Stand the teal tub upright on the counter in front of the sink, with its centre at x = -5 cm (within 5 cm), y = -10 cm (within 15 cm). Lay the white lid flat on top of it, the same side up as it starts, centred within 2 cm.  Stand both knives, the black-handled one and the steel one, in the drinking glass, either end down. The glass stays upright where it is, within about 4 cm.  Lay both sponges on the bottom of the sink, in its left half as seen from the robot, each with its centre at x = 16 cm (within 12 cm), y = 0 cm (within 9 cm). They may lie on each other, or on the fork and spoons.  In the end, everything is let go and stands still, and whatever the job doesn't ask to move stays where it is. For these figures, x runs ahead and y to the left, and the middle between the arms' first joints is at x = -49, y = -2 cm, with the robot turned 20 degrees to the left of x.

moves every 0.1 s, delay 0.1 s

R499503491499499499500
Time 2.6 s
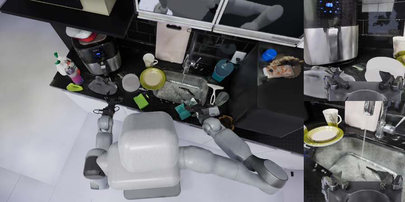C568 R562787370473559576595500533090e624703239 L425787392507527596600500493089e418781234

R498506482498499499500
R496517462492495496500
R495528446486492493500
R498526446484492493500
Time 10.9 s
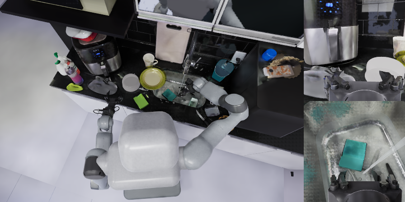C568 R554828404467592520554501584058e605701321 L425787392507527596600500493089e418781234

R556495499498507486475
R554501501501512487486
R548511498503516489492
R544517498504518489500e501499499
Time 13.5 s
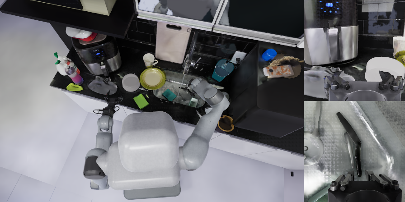C568 R590855411511598516578481560029e585712337 L425787392507527596600500493089e418781234

R500503500e491497506
R499502499500500500471e492496506
R500501499499499499471
R499500499500499500482
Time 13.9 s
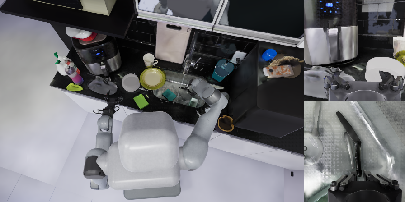C568 R590856411511598516578481560014e583711338 L425787392507527596600500493089e418781234

R500500500500500500487
R499501499500500500487
R500500500500500500487
R498493501
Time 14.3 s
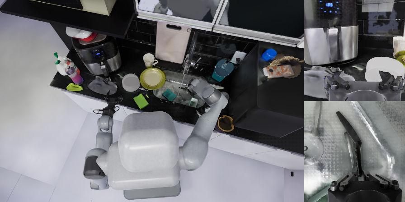C568 R590856411512598516577481560014e584710338 L425787392507527596600500493089e418781234

R498485502
R499471505
R500461506
R501473506e500476501
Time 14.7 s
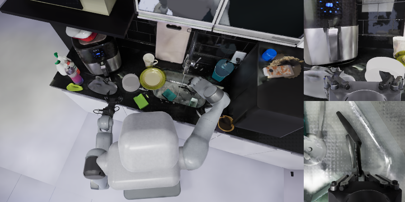C568 R588846411511598515577482561014e585705338 L425787392507527596600500493089e418781234

R501489504e496488503
R502499499
hold
hold
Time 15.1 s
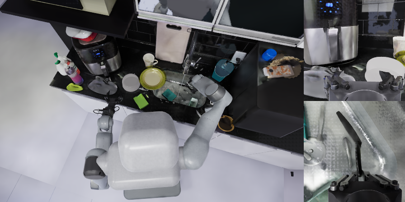C568 R589844412511598516577481560014e586700338 L425787392507527596600500493089e418781234

hold
R500489502503501502490
R499478504507502505490
R502460506514503509490
R503448506519504513490e550464457
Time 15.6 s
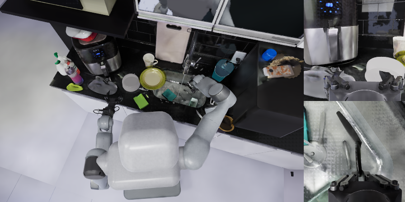C568 R588836414506596526579479558014e593694332 L425787392507527596600500493089e418781234

R506442503521505514490e555469445
R509441500521504513490
R509440498522503512490
R511439497522503510490
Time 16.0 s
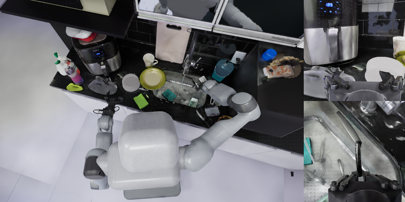C568 R589812417491583555584476549014e612687310 L425787392507527596600500493089e418781234

R512439495521501507490
R514438495520500505490
R515439494518499501490
R515441493516498498490
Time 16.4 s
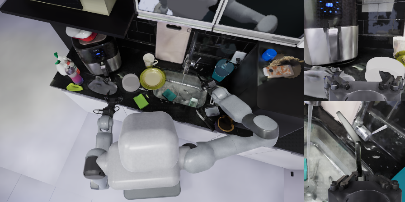C568 R595789414488566575583466544014e624695281 L425787392507527596600500493089e418781234

R515442492515497494490
R518441492514497490490
R521445489511496485490e494531459
R523451485508495480490
